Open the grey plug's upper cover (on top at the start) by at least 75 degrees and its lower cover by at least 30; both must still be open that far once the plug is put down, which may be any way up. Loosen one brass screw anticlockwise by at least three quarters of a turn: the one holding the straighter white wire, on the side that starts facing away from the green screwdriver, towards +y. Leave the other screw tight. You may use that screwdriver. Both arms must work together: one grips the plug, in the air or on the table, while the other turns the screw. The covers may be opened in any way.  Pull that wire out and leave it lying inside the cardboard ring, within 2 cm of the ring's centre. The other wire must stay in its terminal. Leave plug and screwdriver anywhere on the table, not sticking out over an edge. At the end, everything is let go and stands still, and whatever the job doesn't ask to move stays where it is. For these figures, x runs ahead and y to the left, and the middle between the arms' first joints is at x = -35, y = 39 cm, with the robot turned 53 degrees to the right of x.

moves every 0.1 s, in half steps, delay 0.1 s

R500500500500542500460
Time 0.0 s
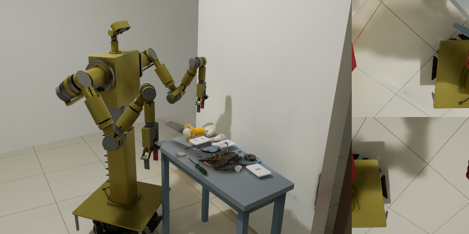C520 R473689592501600499463500407084e427660598 L545690794498600499465498406085e508661820

R503498500502586499460
R504498505503596497465
R505498503500594497485
R505498503500552497500
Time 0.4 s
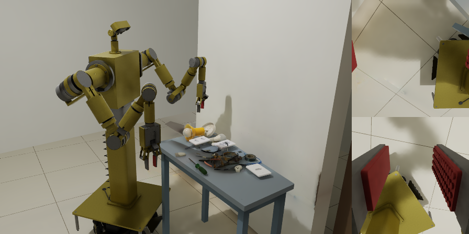C520 R472689591500600499417500445036e430661605 L545690794498600499465498406084e508661820

R504498505502510499500
R503498500
R503498500
R503496500
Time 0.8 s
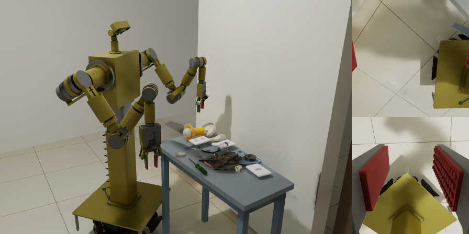C520 R472689592500600500410500456038e432661608 L545690794498600499465498406084e508661820

R503496500
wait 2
R508500503e501498502
R526502512e510494505
R548506524502496499500e516488510
R568508541504494499500e526482514
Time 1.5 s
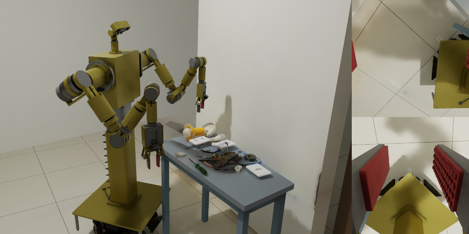C520 R476689593501600500410500456038e433660609 L545690794498600499465498406084e508661820

R584510554503496500500e533476516
R595512566503494500500e538470519
R597516574503494500500e540466524
R598518584503496500500e542460527
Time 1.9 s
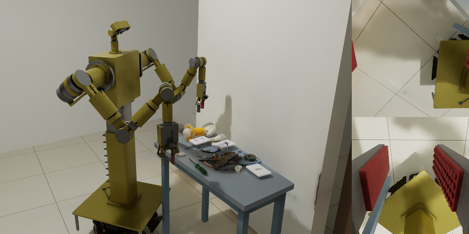C520 R495692606501600503412502453038e440655613 L545690794498600499465498406084e508661820

R594520588e542458530
R585522588e541454531
R577524587e541452531
R567524579500500503500e538450531
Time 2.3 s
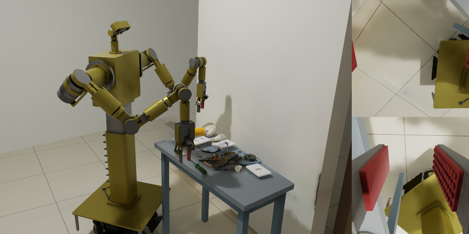C520 R515698624501600504412503452038e449646619 L545690794498600499465498406084e508661820

R555524569498504501500e532452530
R546520558497504500500e528458529
R537518545497504500500e522462526
R528514534497504500500e518466521
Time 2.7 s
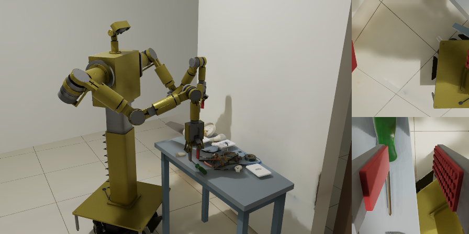C520 R526703638500600503411502455038e455638625 L545690794498600499465498406084e508661820

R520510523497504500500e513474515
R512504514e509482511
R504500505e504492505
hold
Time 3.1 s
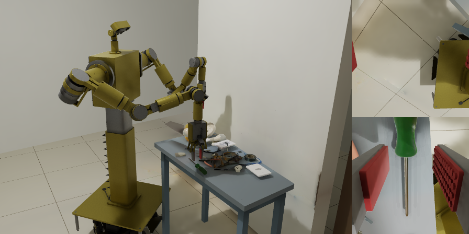C520 R530705643501600501410501457038e457633628 L545690794498600499465498406084e508661820

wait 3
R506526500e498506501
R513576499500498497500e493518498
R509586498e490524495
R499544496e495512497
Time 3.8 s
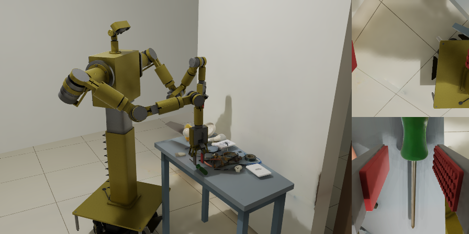C520 R532714643502600502410503456038e457634628 L545690794498600499465498406084e508661820

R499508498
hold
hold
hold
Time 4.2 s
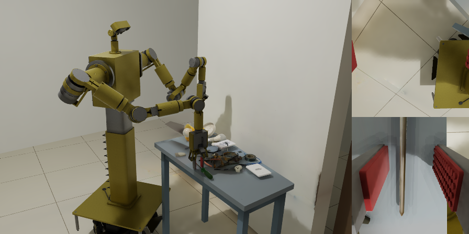C520 R532718643502600502410502456038e456635627 L545690794498600499465498406084e508661820

hold
R513502478503502495500e495506483
R541502437507506486500e490506455
R543500425507508486500e492502454
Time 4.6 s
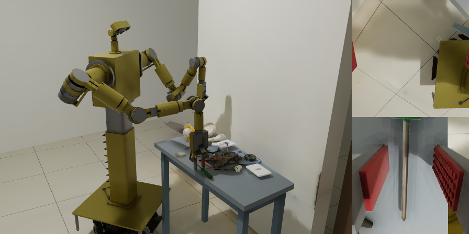C520 R535718639505600503410506457038e456636625 L545690794498600499465498406084e508661820

R521498457502506493500e494502476
R505500490
hold
hold
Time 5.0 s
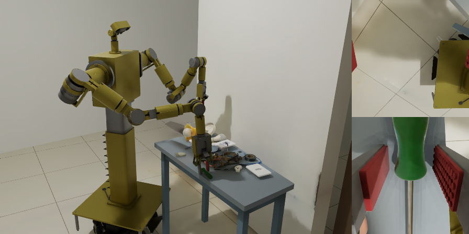C520 R539718631510599505409511460038e455636620 L545690794498600499465498406084e508661820

hold
R500500500500500500462
R500500500500500500462
R500500500500500500474
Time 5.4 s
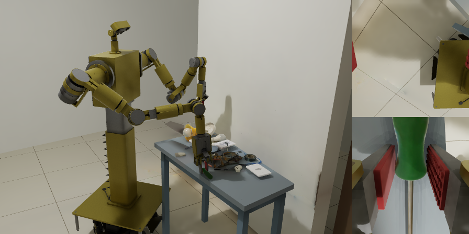C520 R539718631510599505409511460025e455636620 L545690794498600499465498406084e508661820

R500500500500500500476
R500500500500500500476
R500500500500500500476
R500486500 L498486480492502499460
R500470500 L494472460482504500460
R494458508504504502490 L494458444474506501466
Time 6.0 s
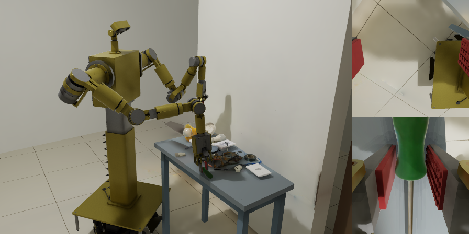C520 R539716632510599505409511460025e455635620 L544688791498600494464494407066e508660818

R489450515508508503490 L493452434472508501486
R484446524511514504490e503482479 L493448426467508499505e511484482
R477446534514518507490e501484477 L492446424467508499505e511486491
R474446531512520508490 L493446432470508500500
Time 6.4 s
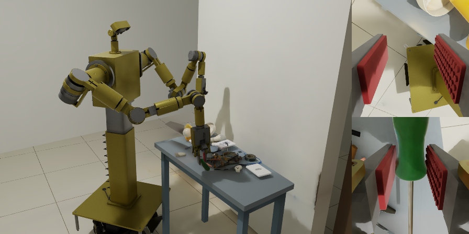C520 R535705637507599511406510469025e456633618 L542678776496596473459474413040e510658812

R474444537515520508490 L493446429467510499500
R475452535515518508490 L493452434470508500500
R476454537514518507490 L491454438472506501500e504496499
R481462530512516505490e497494479 L495464451479506500500e505498514
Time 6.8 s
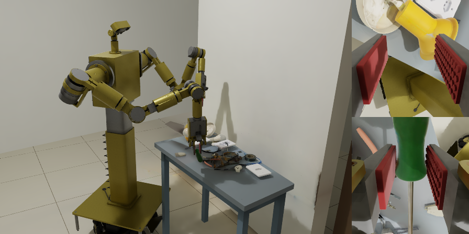C520 R529694644503598520401506485025e456632617 L540667761494587452454455424040e510655808

R484470524510514505490e497492473 L497472466484504500500
R491486505503548513490 L497486481489540475500
R498496501503582521490 L499498496492574448500
R500500503504588523490 L501502504494578444500e512498562
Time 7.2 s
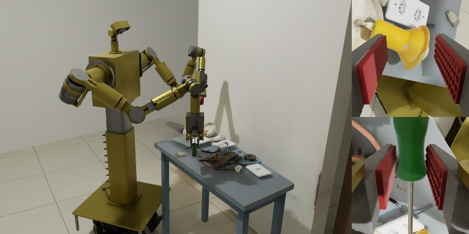C520 R527689648502597525401498516025e456631615 L540662755493582443432454443040e511655811

R500500503504590523490 L501502504494580444500e510494557
R500500503504590523490e500502500 L501502504494580444500
R500500503504590523490e500498497 L501502502494580444500
R499502496503590524490 L500502503495580443500
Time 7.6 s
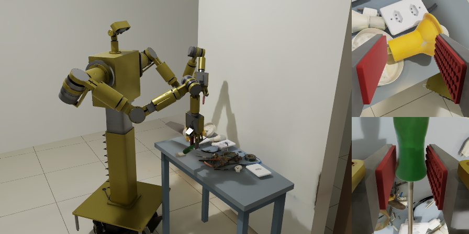C520 R526689648502597526438481576025e456633619 L540662755493582443400492501040e513655822

R501500502503590524490 L500502503495580443500
R501498504503590524490 L501502502498544470500
R500498503506590524490e500500503 L501500502499508496500
R500500503504592523490e499500496
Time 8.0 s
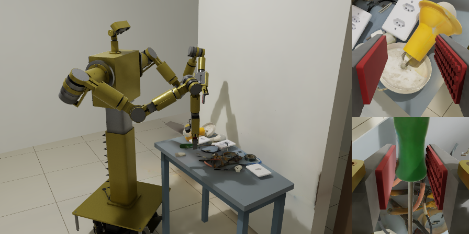C520 R527689648502597526507474596025e456634622 L540662755493582443412522543040e514653828

R499502496501590526490
R500500500503588524490
R500498503504590523490
R501498504504590523490e500502503 Le498502489
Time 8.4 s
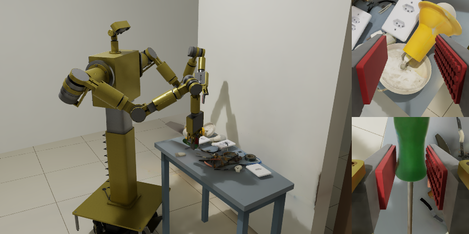C520 R527689648502597526573481566025e456634624 L540662755493582443412522543040e514653828

R501500504503590524490e500498494 Le498504486
R499502496503590524490
R500500500503590524490
R500500503502550514490
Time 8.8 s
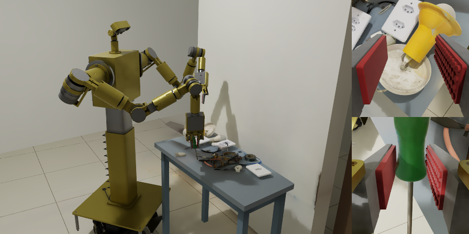C520 R527689648502597526600497500025e456634626 L540662755493582443412522543040e514654827

R500498506501508502490e499502493
Re498502489
R499502496
hold
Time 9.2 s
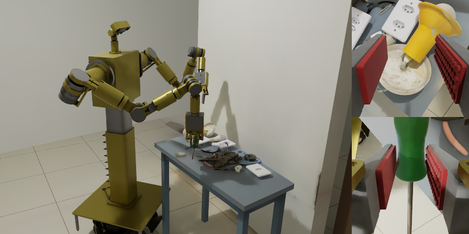C520 R527689649502597526599501487025e456634627 L540662755493582443412522543040e514654826

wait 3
L498502491e497504497
L494508463491502505500e491512487
L489514424481504512500e479526473
L484518394475502514500e468536461
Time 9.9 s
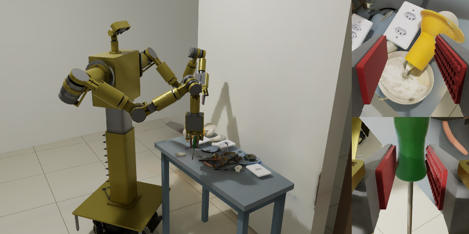C520 R527689648502597526599501487025e456635627 L539663749490579439412522543040e512656824

L481522373471502518500e459540453
L480526356468500521500e450544446
L479530348465498520500e441546442
L478530351465494520500e434544441
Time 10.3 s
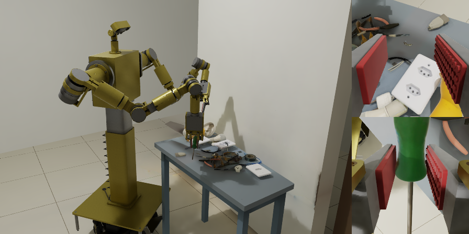C520 R527689648502597526599501487025e456635627 L536667720481560422410521537040e503664814

L481534360469490519500e430538442
L482536367472490517500e431532443
L481538384476488515500e434524449
L481536397481488514500e439520455
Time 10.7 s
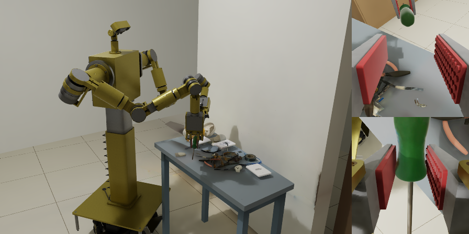C520 R527689648502597526599501487025e456635626 L534674690482538409405516526040e489672802

L483532417485490510500e449512463
L487524442491492508500e461508473
L489514467494494505500e476504484
L495504488e490502495
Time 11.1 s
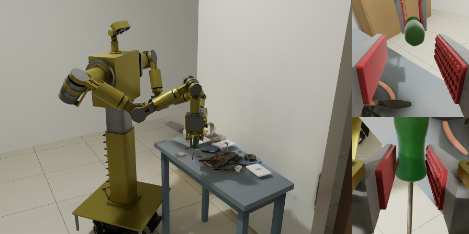C520 R527689648502597526599501487025e456635626 L531679675487527405402512517040e479674795

hold
hold
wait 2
R510490526499498498490e507486499
R524470582e518456500
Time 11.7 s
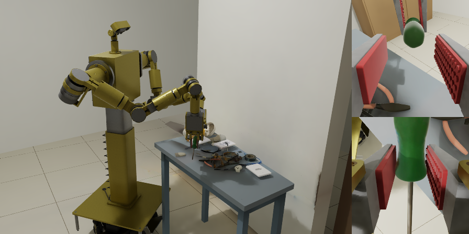C520 R527689649503597526599501487025e457633627 L531680674487526404402511516040e478675794

R524464615e525438502
R510476587498500501490e518448503
R500494530e506480500
R501500504
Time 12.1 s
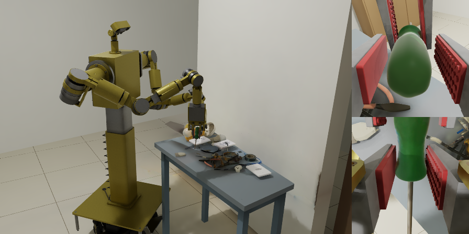C520 R531683668502597526599501488025e460625627 L531680674487526404402512516040e478675794

hold
hold
hold
hold
L500500500500500500460
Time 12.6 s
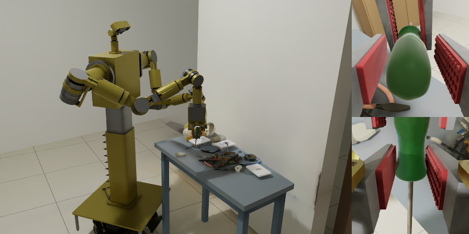C520 R531683668502597526599501487025e460624627 L531680674487526404402512516040e478675794

L500500500500500500460
L500500500500500500472
L499500498500500500477
L500500500500500500477
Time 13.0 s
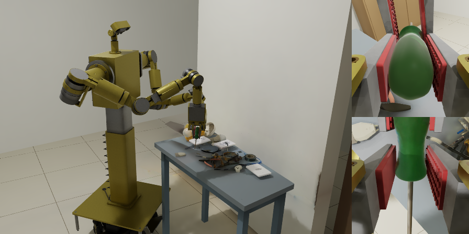C520 R531683668502597526599501488025e460624627 L531680674487526404402512516024e478675794

L500500500500500500477
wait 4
R500500500500500500521
R500500500500500500521
R500500500500500500520
R500500500500498500507
hold
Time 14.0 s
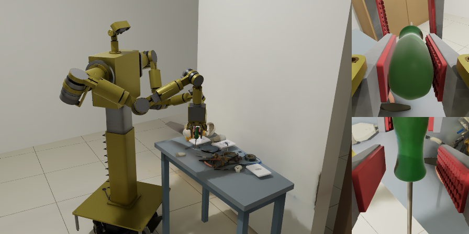C520 R531683668502597526599501487044e460624627 L531680674487526404402512516024e478675794

hold
hold
R497454487
R496406474
R502436485
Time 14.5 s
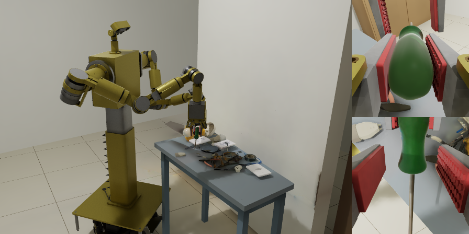C520 R530677666502597525599501488044e461621626 L531680674487526404402512516024e478675794

R503482497e501484483
Re500496484
R500500494
hold
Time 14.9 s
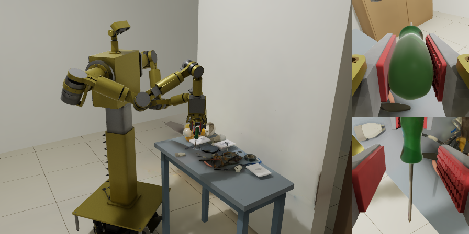C520 R530672665502597526599501488044e462616624 L531680674487526404402512516024e479675795

L524484509498506483490
L547468517496510469490
L571452526495510464490e589470550
L582444532495510461490e599460555
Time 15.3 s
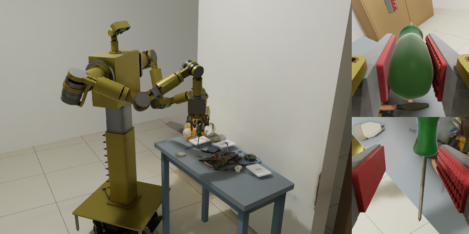C520 R530672665502597526599501488044e462616624 L537675676486526404406527521024e486672797

L586448537498510462490
L587440533495508464490
L572448527495508464490
L558460521495510464490e554454519
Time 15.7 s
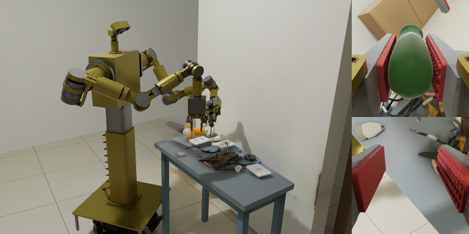C520 R530672665502597526599501488044e462616624 L554664682487527405419553526024e503662804

L531478510497506479490e532472515
L510494505
hold
hold
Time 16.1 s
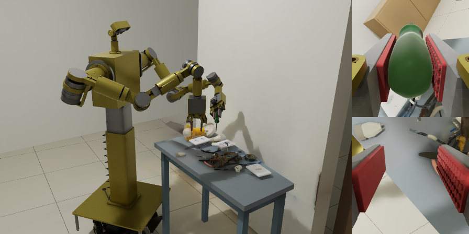C520 R530672665502597526599501488044e462616623 L560661685487527405428563528024e509657806

hold
R500500500499454487506
R500500500497408476506
R500500497496400474500
R502500499497400473500e499478469
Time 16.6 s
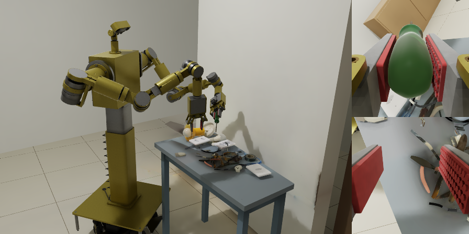C520 R530672665502597526593489534048e462615622 L560661685487527405428563528024e509657806

R502500499497400473500e498476467
R499500493495400473500
R500500497496400471500
R500502497497400473500
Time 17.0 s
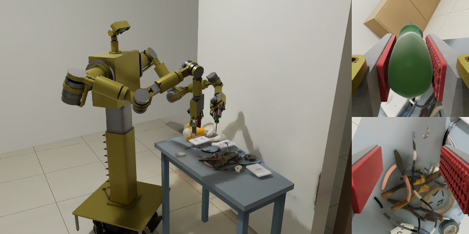C520 R530672665502596526537475589048e462611617 L560661685487527405428563528024e509657806

R499500498496398474500
R500500500495400473500
R502500499497400473500e498484486
R500500497497400473500e499484487
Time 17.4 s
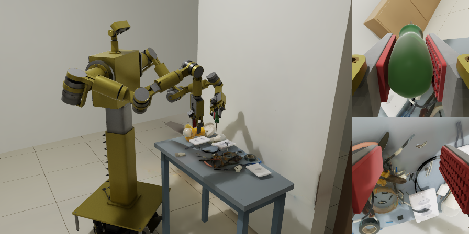C520 R530672665502596526456477587048e461609616 L560661685487527405428563528024e509657806

R500500497495402473500
R500500500496400474500
R500500500497398473500
R500500500497400473500
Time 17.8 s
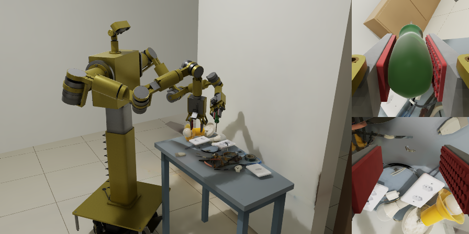C520 R530672665502597526404495528048e461607614 L560661685487527405428563528024e509657806

R499500498496398474500
R500500500496400474500
R500500500498446486500
R500500500500492497500
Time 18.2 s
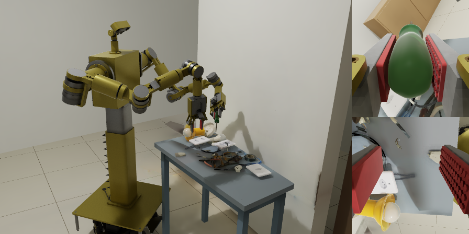C520 R530672664502597526410513458048e461606614 L560661685487527405428563528024e509657806

hold
hold
R496508501497494500500e501506502
R486528505493482498500e501520507
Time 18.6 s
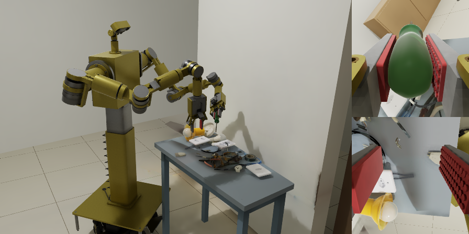C520 R530672664502597526412514455048e461607614 L560661685487527405428563528024e509657806

R471552509489466496500e499540511
R459572514486450496500e499558520
R452582521483440496500e495568528
R447582528483434496500e491572532
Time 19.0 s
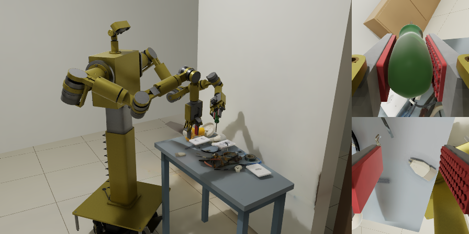C520 R524684666499599517430511430048e461616617 L560661685487527405428563528024e509657806

R441580533486428496500e486578536
R442570540489428496500e484578536
R446560542490434495500e479570537
R449548542493440495500e477564534
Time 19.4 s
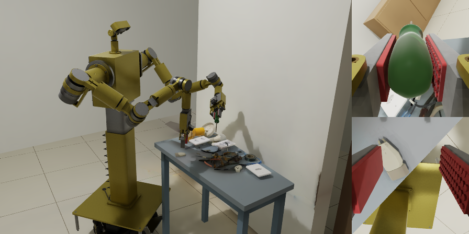C520 R512699672497600504476503403048e458631624 L560661685487527405428563528024e509657806

R458536537495450497500e478554530
R468526531497462497500e484540524
R482514521499478498500e489522512
R494504508500494500500e497508505
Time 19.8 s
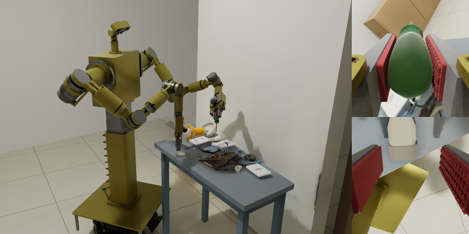C520 R504706679499600500510500401048e454641629 L560661685487527405428563528024e509657806

hold
hold
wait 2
R496524501e492514499
R488568505500496500500e479538500
